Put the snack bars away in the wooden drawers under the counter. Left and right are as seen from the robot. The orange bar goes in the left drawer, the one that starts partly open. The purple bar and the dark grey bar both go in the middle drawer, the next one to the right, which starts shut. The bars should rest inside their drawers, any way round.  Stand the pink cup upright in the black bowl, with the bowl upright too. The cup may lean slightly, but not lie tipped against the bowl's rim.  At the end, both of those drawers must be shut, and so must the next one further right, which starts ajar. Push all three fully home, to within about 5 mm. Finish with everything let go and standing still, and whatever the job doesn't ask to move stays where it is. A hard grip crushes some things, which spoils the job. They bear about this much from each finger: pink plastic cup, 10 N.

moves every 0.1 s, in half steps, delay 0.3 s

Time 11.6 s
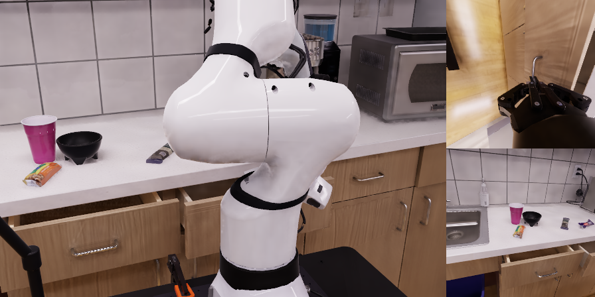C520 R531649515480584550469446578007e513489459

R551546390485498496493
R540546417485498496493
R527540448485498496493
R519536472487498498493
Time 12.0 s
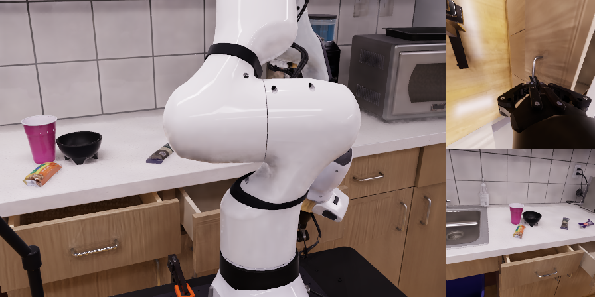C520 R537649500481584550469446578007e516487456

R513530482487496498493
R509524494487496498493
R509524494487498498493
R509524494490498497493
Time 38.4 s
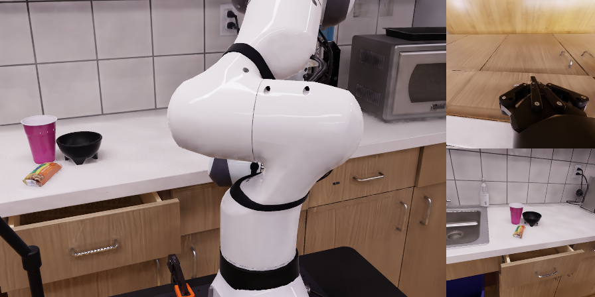C520 R518653542491589544407509464000e529505467

R489506534
R487506533
R487506533
R487504533
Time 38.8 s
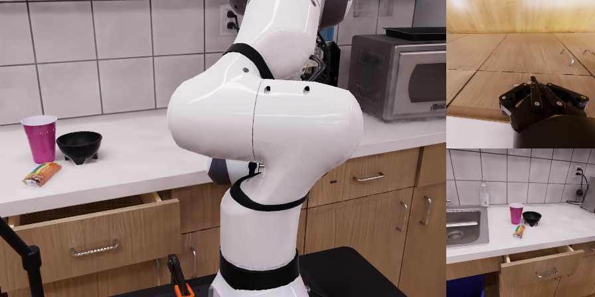C520 R517653544492589544407509464000e529506468

R489500532
R488496529
R489490527
R491488526
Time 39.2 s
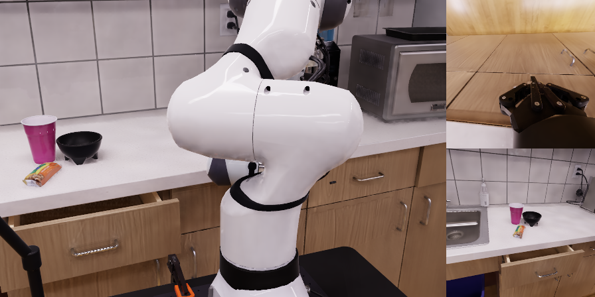C520 R517655545491590543406507466000e529507469

R491486526
R491486526
R491486526
R491486526
R491486526
R491486526
R491486526
R500488500
R510490477
R530490425
R550488375
R545440361493480490500
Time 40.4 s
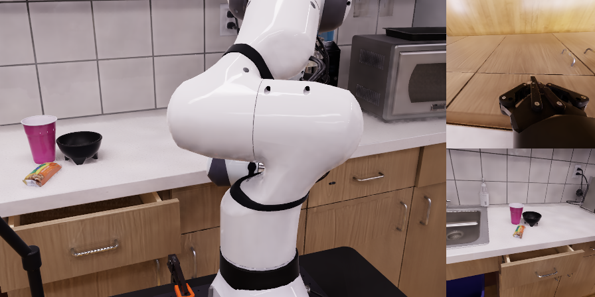C520 R517655545491590543406507466000e529507469

R533388364481464478500
R508324400475448471500
R489286422468440466500
R483280429465440466500
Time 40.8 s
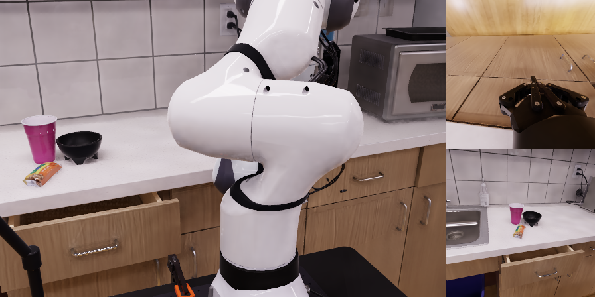C520 R522654536492589545408510463000e531504466

R499334426471454473500
R511352420472452471500
R521414420477464477500
R506400426473456479500
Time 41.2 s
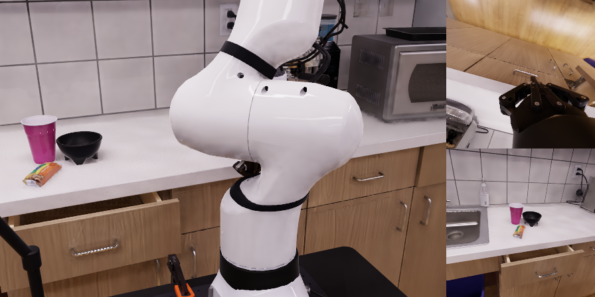C520 R517622535493595532424516437000e528480445

R491378433469448479500
R441388432476450482525
R401406435487458488525
R366466425492472494521
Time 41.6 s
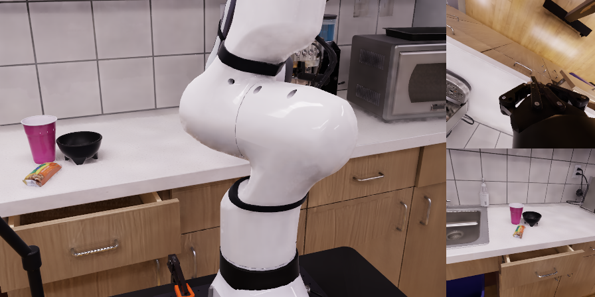C520 R515604531496598521440514421000e522469428

R355516420491486498511
R361568415490494500500
R372602417489500502500
R383628419493498500500
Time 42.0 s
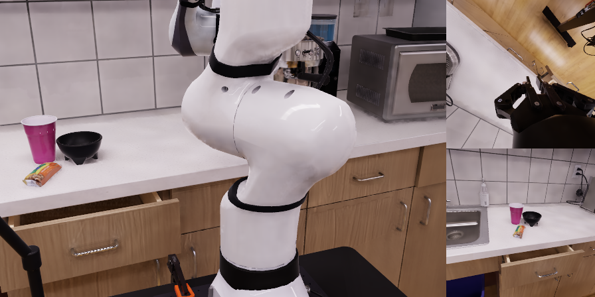C520 R495591529494598518454513412024e511465420

R387646417497494500500
R387646401502488501500
R386640386504484498500
R387614364510478493500
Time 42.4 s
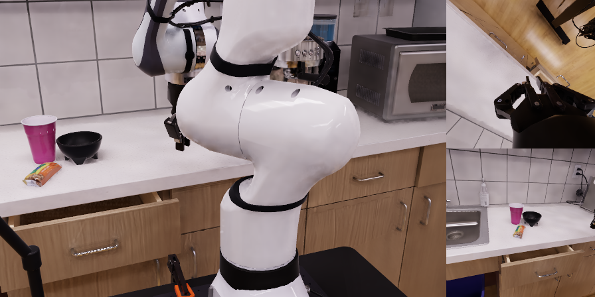C520 R469603518495599516457512410025e509467425

R390588351516472489500
R402562345522466484500
R442536381518474489500
R446528379522470487500
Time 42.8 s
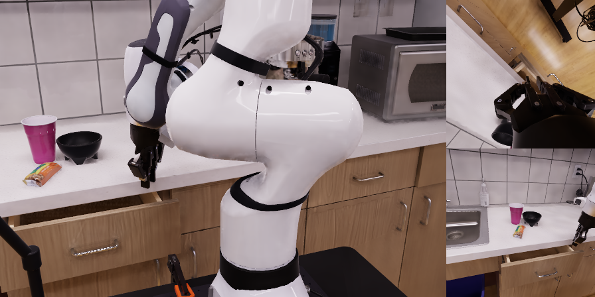C520 R448621503495598520468518407025e505472436

R459534389529462485500
R480530414525468487500
R471540413532460487500
R479552439542452491500
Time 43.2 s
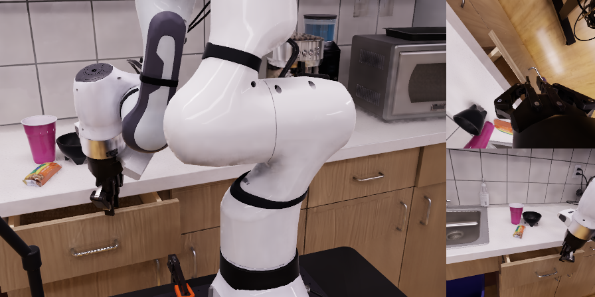C520 R433626484495595532486531406025e493474435

R481566453549442495500
R486574482552442502500
R494580505550446503500
R503582522533462503500
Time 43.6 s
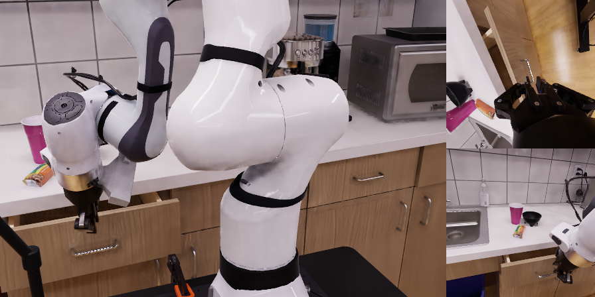C520 R425630475490586550509551415025e484476434

R508584526517478501500
R514564518505488496500
R518544509500494497500
R522528497498496496500
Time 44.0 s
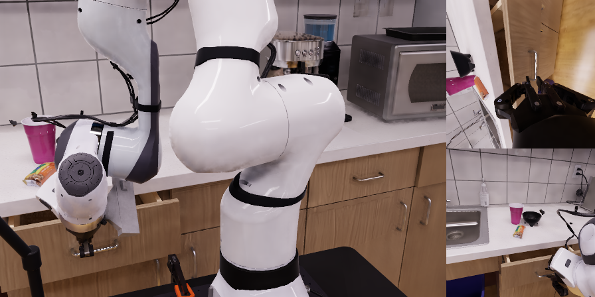C520 R421639478474571565524570433025e476483439

R526516489498496496500
R530512487498496496500
R531512486496496495500
R531510486496496495500
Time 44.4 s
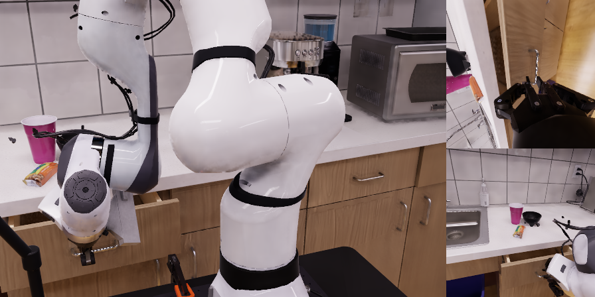C520 R419643481474571566525571434025e474488444

R527508488
R516502492
R508498496
R503496500
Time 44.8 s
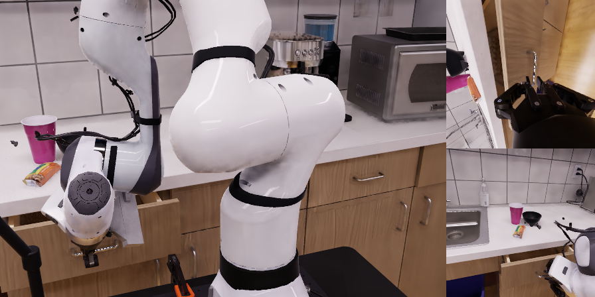C520 R421645480474571565527570434025e474488444

R500494500
R497494500
R497494500
R497494500
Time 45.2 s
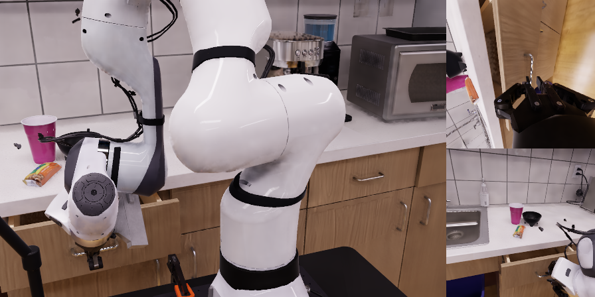C520 R423645479474572564528569434025e474488444

R497496500
hold
hold
hold
hold
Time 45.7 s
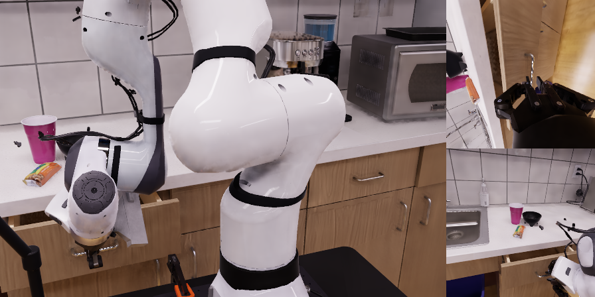C520 R423645480474572564528569433025e474488444

R498512506
R495524516
R493532522
R491542528
R488548529
R487548528
R489540522
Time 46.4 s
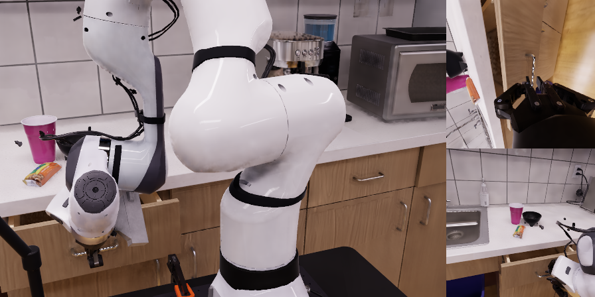C520 R423645481473572564528570434025e475488445

R491532516
R493524510500502500475
R494520508500502500475
R494518508500502500479
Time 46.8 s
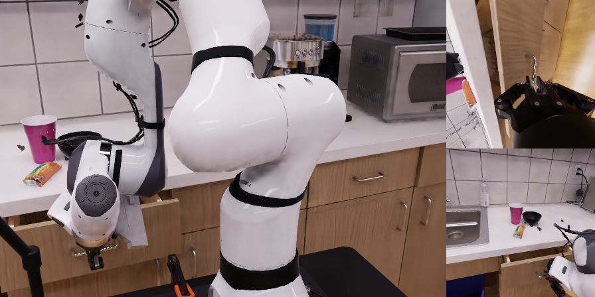C520 R422649484473572564528569433025e474491448

R496518509503502500489
R498514499500500500492e492512507
R502520491497500498492
R509524474492500497492
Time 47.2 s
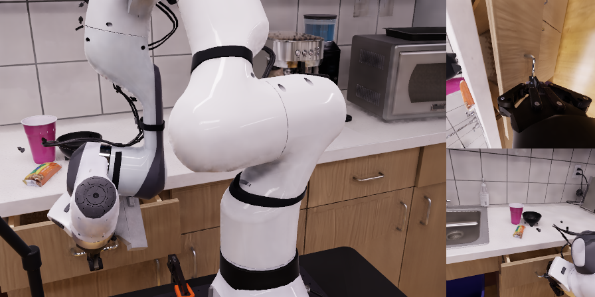C520 R422650483474572564527569433008e473492448

R517526458489500494492
R529528426480500490492
R542530396472500487492
R555534366464500485492
R563536344461500483492
R566536337461500483492
R568536335463500482492
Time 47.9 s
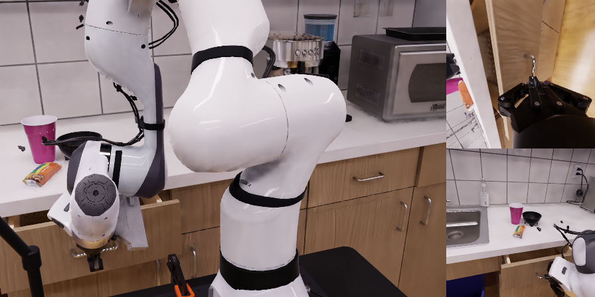C520 R423650481474575561528567431008e474491448

R562536346471500485492
R558536358477500487492
R547536385481500488492
R536536409484502491492
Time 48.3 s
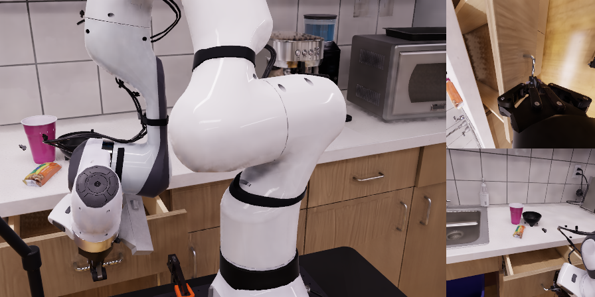C520 R428650467477582553531557424008e475487444

R524532443487502490492
R514528465489502492492
R509524479489502492492
R504520488489502492492
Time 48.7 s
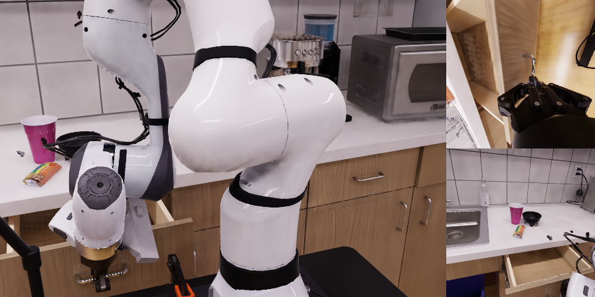C520 R432650457479585549532553422008e475486442

R504520488490502493492
R504520488490500493492
R504520488492500494492
R504520488492500494492
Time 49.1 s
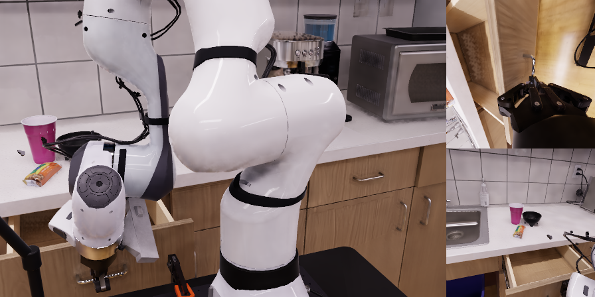C520 R432650457479585548532552421008e475485442

R504520488492500494492
R504520488492500494492
R504520488492500494492
R504520488494500495492
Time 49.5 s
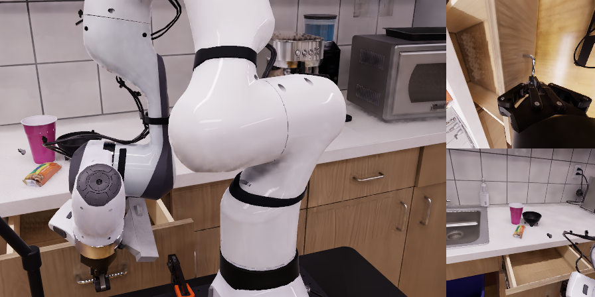C520 R432650457479586547532552421008e475485442

R504520488495500494492
R504520488495500494492
R504520488495500494492
R504520488495500494492
R504520488495500494492
R503510492495500494514
R502500497495500494514
R502500497495502494514
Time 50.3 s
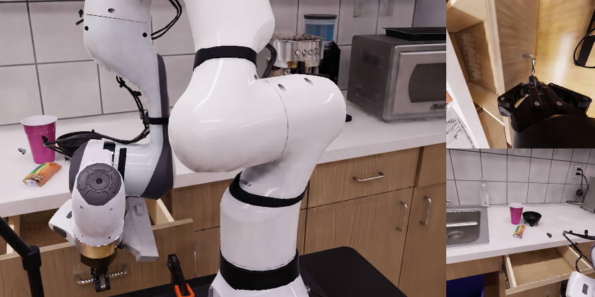C520 R432650457479586547532552421008e476485442

R502498501496502495500
R507476490493502492500
R513454482487500490500
R515402484496504482500
